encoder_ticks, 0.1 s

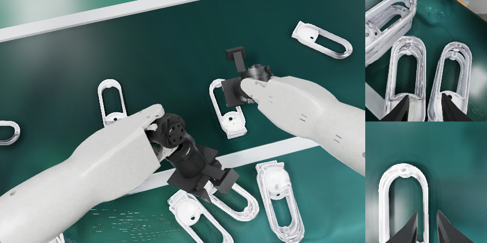R joints -39 -47 61 83 -97 -40 -42, 662 -277 32, 41 -1 -91, 1 -100 1, 22. L joints 52 24 -79 -95 0 13 78, 399 -126 128, -42 -36 -83, -65 76 0, 36. Camera 166 -3 1008, 42 -11 -90, -25 -97 0
1599,1512,2747,2993,942,1589,1573,22,2643,2320,1151,972,2054,2196,2930,36

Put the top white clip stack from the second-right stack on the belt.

1599,1458,2732,3089,918,1619,1534,36,2611,2294,1125,989,2030,2198,2891,36
